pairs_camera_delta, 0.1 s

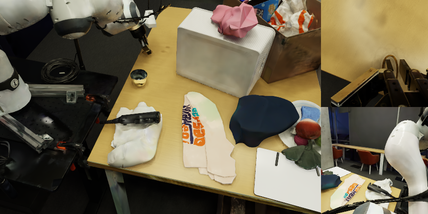R -64 -298 1430, 35 59 73, 16 73 -67, 18. Camera 866, 0 -68 -73

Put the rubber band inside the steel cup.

position x=-17 y=+23 z=-45 rotation rx=-0.9 ry=+0.4 rz=-0.1 grip=-18
